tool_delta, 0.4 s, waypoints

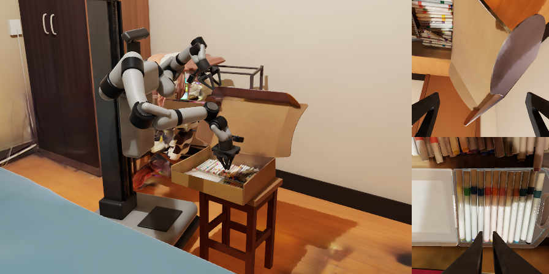R 87 726 1630, 8 99 11, 82 0 -58, 10. L 47 471 1998, 53 82 -21, 37 1 93, 89. Camera 829, 0 34 94, 100 0 0

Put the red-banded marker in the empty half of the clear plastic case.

R491502578500487502501
